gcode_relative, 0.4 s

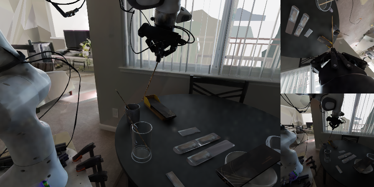R 509 34 424, 25 41 -88, -54 81 22, 5. Camera 52 -504 562, 51 76 -39, 83 -56 1

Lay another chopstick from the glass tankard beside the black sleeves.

G91 G1 X36.3 Y-34.3 Z-18.1 A3.8 B8.3 C-13.0 S0.2
